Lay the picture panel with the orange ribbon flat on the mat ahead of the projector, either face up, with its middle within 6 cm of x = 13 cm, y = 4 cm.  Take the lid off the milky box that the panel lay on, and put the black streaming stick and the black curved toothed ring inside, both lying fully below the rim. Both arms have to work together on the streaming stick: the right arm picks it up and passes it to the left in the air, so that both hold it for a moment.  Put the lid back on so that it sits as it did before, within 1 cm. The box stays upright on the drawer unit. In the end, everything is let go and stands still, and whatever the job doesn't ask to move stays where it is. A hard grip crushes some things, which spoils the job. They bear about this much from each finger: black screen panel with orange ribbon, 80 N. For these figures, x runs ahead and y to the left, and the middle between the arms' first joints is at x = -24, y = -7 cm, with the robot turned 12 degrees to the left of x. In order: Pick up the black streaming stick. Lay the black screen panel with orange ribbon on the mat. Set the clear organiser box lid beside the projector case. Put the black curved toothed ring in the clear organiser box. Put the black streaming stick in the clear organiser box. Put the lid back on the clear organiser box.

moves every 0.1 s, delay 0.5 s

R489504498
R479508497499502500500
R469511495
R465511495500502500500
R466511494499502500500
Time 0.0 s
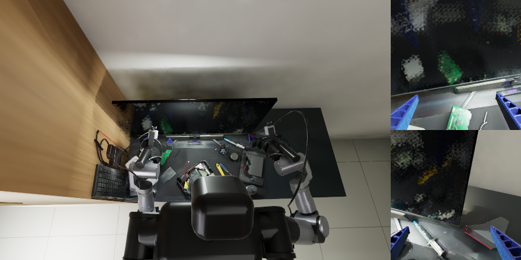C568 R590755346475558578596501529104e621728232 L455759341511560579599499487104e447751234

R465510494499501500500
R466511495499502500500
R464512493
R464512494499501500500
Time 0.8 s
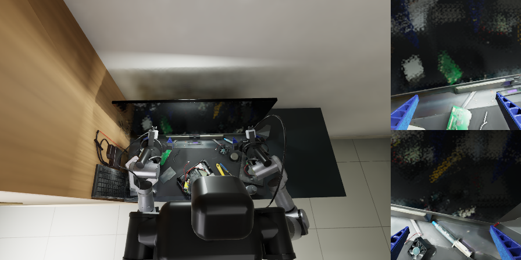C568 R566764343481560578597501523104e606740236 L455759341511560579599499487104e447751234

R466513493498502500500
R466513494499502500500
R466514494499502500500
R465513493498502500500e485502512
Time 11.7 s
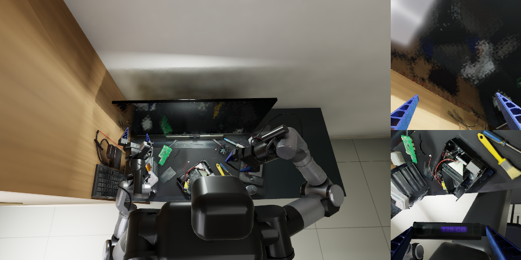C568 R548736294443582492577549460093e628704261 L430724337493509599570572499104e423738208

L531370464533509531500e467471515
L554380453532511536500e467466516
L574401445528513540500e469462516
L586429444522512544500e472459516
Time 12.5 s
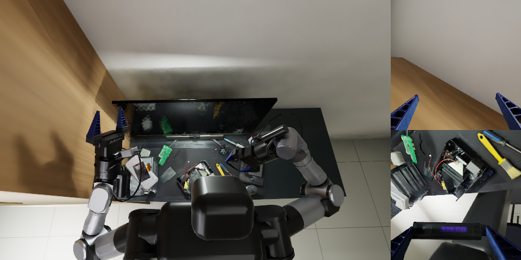C568 R548736294443582492577549460093e628704261 L443635318534437569521577560104e401718218

L531500484509487532500e492458510
L517494490509484525500e495461508
L508487491510484519500e498465506
L502482491510486513500e500471505
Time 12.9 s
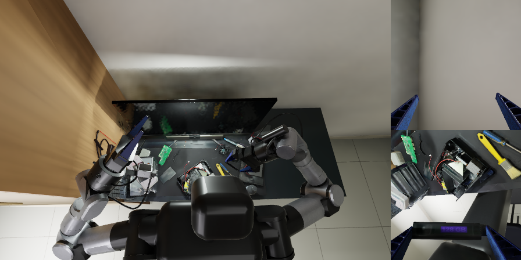C568 R548736294443582492577549460093e628704261 L475624299573461555478564574104e392700224

L499480491510488508500e501477504
L498482491508491504500e501483502
L500488493505495502500e501490501
L500494497503498501500e500496501
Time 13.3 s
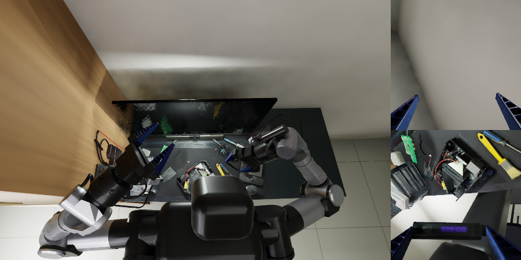C568 R548736294443582492577549460093e628704261 L484624294571482568442539572104e390685227

L500498499
hold
hold
hold
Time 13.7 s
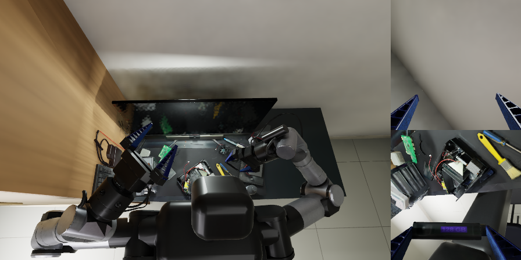C568 R548736294443582492577549460093e628704261 L484617291563480575430527566104e390677229

L502503504499499503500e501493504
L508511516497494512500e503475513
L511518529496487523500e509453518
L505520535497480531500e517439513
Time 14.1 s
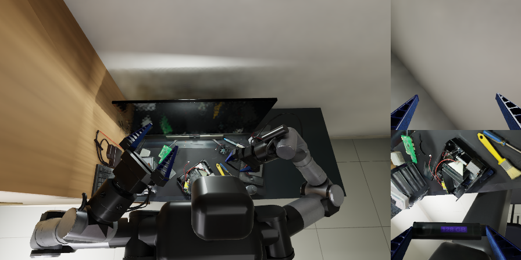C568 R548736294443582492577549460093e628704261 L484617291563479575430526566104e390674230

L490515533498475533500e523439502
L479505524500475528500e524450494
L481498512501483517500e517469491
L490496504501493506500e507488492
L497498501
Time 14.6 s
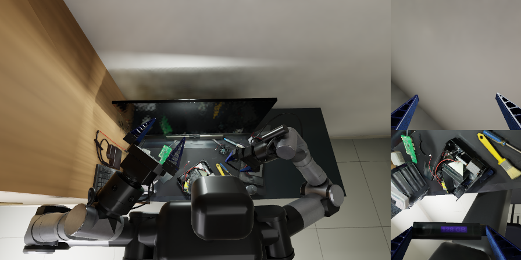C568 R548736294443582492577549460093e628704261 L487624302551500586414504551104e394661233

hold
hold
hold
L501505502498500501500e501498500
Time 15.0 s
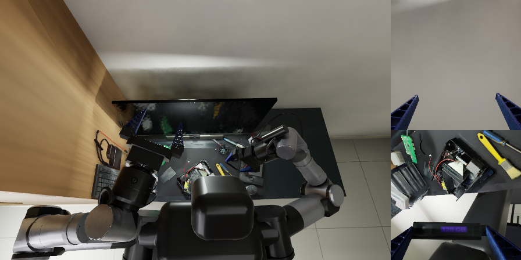C568 R548736294443582492577549460093e628704261 L481626309527510596407479528104e400646232

L503522510493500502500e504494500
L505546519485499504500e507490501
L503570524477498506500e510486503
L499590524471498506500e513483504
L492605517466496505500e515482506
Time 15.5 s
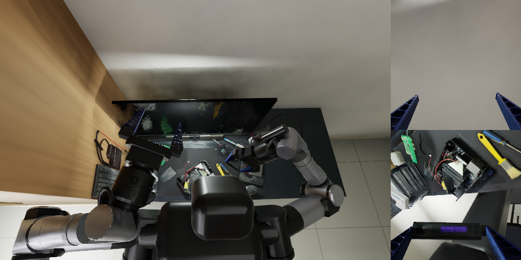C568 R548736294443582492577549460093e628704261 L481626309527511596407478529104e401645232

L484614506463493504500e518480508
L477617494461490502500e520479511
L469614481460486499500e521480513
L463606469461482497500e522482514
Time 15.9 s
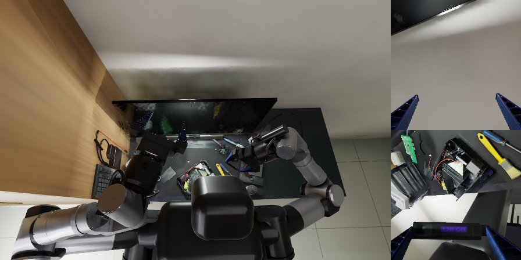C568 R548736294443582492577549460093e628704261 L483653318524541588408481534104e405640233

L460594460464479496500e522484515
L459580454468476496500e522486515
L459565453473473496500e521488515
L459552455478472498500e520490515
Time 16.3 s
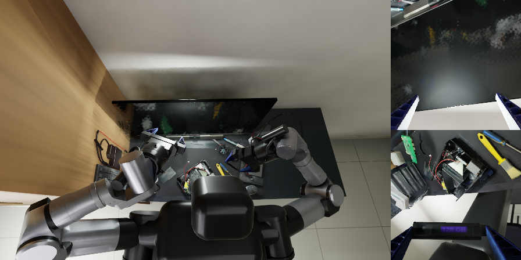C568 R548736294443582492577549460093e628704261 L474699316513583555404496528104e412632236

L461541459482473500500e518492515
L465531464486476501500e516494514
L470522471490480501500e513496511
L477515479494485501500e510497508
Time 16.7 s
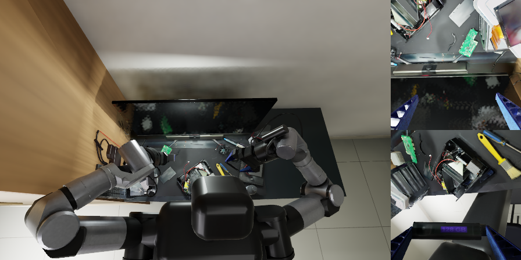C568 R548736294443582492577549460093e628704261 L458733299507599515401508493104e421626242

L486508487496491501500e506498505
L495503493498497501500e502500502
L499501498
hold
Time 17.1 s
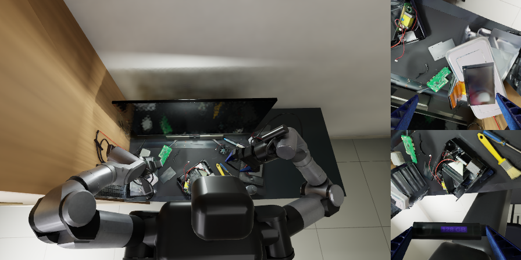C568 R548736294443582492577549460093e628704261 L443746286504600496409502458104e428623247

hold
hold
L498509502501500501487
L495517503503501502487
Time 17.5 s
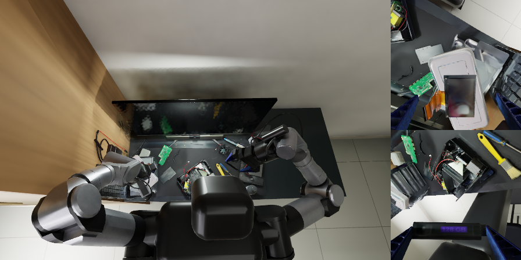C568 R548736294443582492577549460093e628704261 L440748282503600494412500452104e430623248

L494521501503501502477
L495519500502500501483
L496516499501500501491
L497511499
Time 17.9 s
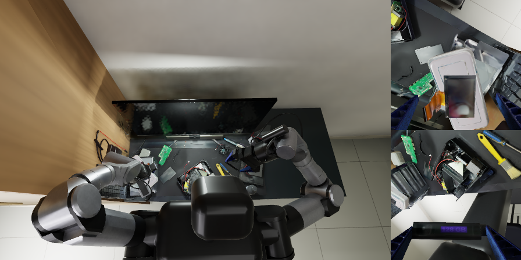C568 R548736294443582492577549460093e628704261 L440750283503600495412500452098e431623250

L498509499
L499508500
L499507500
L499506500500501501500
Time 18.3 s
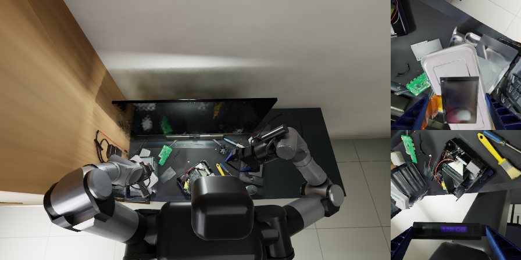C568 R548736294443582492577549460093e628704261 L438757285501600500412501453075e435624258

L499506501
L500505500
L499504500
L499504501
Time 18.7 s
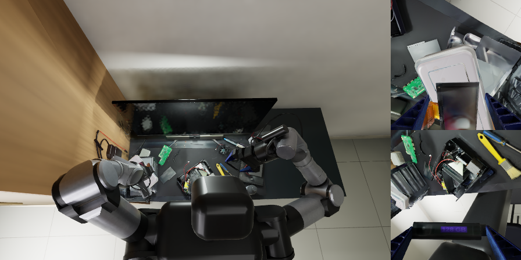C568 R548736294443582492577549460093e628704261 L437760284501600499412500453075e437626263

L499503501501500500460
L500501501501500500460
L499500498499499500460
L499500498499499500460
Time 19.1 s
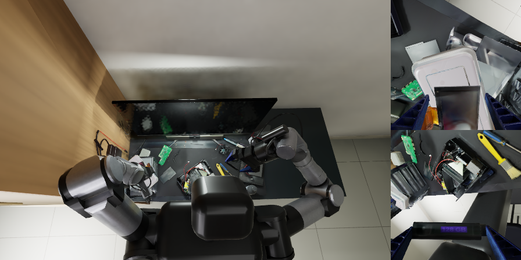C568 R548736294443582492577549460093e628704261 L437762284500600499411500454075e439627266

L500500500500500500460
L500500500500500500460
hold
hold
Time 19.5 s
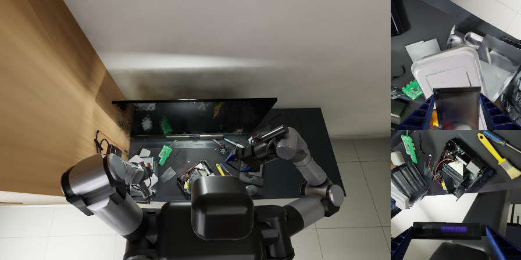C568 R548736294443582492577549460093e628704261 L437763285500600500412500453060e440628267

hold
hold
L501489501
L501478502
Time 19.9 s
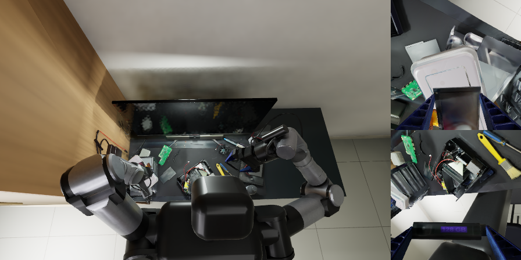C568 R548736294443582492577549460093e628704261 L437763284500600500412500453060e439627266

L512480514501504500490
L522486523501508500490
L521490524501508500490
L521495524500508500490
L524498525500509500490
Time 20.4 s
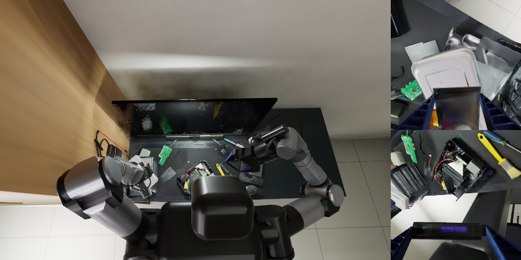C568 R548736294443582492577549460093e628704261 L437759284500600499412500453060e438626263

L527499528500510500490
L516500517500506500490e496508510
L517501517500506499490e495509511
L523501521500508499490
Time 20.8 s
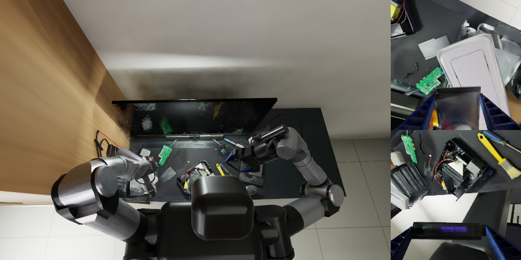C568 R548736294443582492577549460093e628704261 L446755292500600499407499462060e437625261

L527501528500510500490
L516501516500506500490
L517506515500507499490
L523512517500511500490e504517521
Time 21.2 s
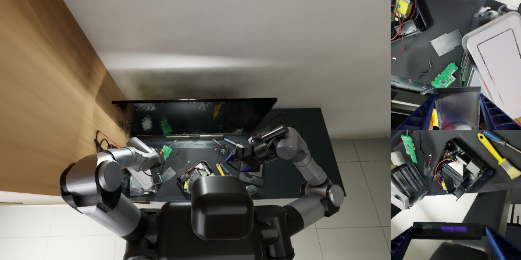C568 R548736294443582492577549460093e628704261 L454755300500600498404500472060e439628267

L527514520500512500490e505521524
L527519515499513499490
L525523513499514499490
L521523510500512499490
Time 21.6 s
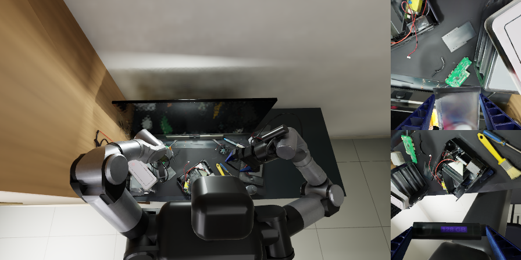C568 R548736294443582492577549460093e628704261 L462756308500600498401500483060e441633274

L520525508500511499490
L520528505499513500490e505529520
L519527504499512500490e502530518
L519528504500511498490
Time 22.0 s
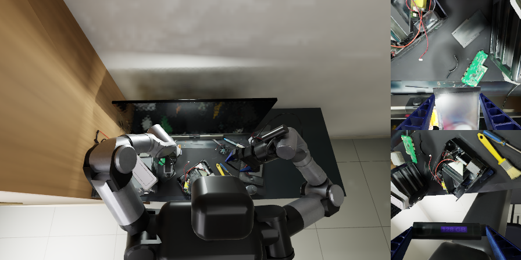C568 R548736294443582492577549460093e628704261 L473764314500600496400500502060e445641282

L519530504500512498490
L517530503500511499490
L515532502500508498490
L513534501501505496490
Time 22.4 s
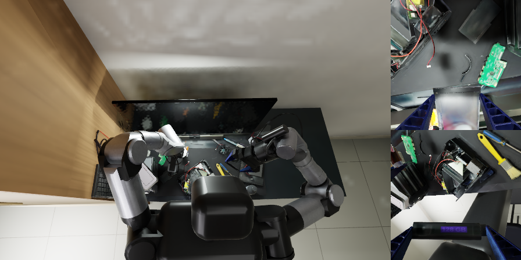C568 R548736294443582492577549460093e628704261 L480774316499600496402500519060e449651290

L510530500501504496490
L508528499501502495490
L506527500502500494490
L503525498502500495490
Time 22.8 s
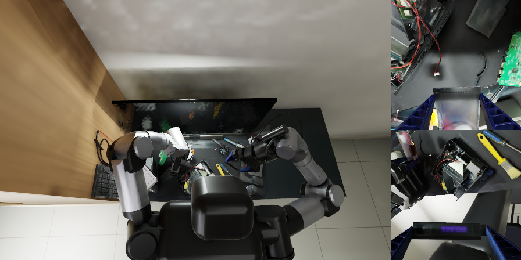C568 R548736294443582492577549460093e628704261 L487787317501600497406502534060e449664295

L502518497501500497490
L502516495500500498490e489522498
L503516493499500497490e489523497
L503516492498500497490
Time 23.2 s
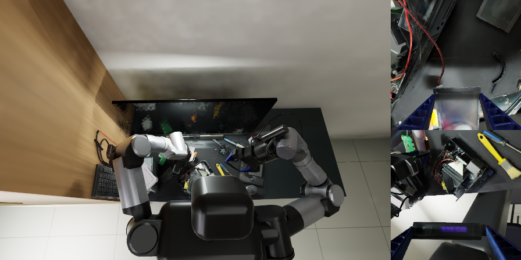C568 R548736294443582492577549460093e628704261 L490798318508600499408507537060e445677297

L502509501
L501507501
L501507500501500499490e491515496
L501506500e489516495
